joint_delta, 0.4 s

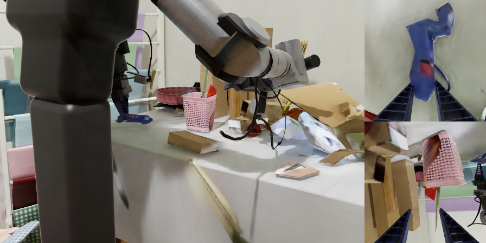R joints -24 -46 10 -73 -119 63 8, 454 -175 155, 37 84 -40, -90 44 8, 46. L joints -66 70 -85 -114 68 49 85, 321 185 37, 11 -22 -97, -89 -46 0, 32. Camera -682 -868 350, 76 61 -22, 62 -78 0

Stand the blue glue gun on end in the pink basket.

R500500500500500500500501 L494533554458535544509468
